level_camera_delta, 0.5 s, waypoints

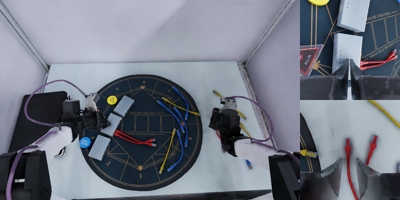R 334 813 336, 12 59 79, 99 -1 -14, 27. L -178 792 302, 56 65 51, 82 -50 -26, 0. Camera 837, 2 88 47, 100 -2 0

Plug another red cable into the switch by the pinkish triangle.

R499505502501499500501 L496522480488498504500
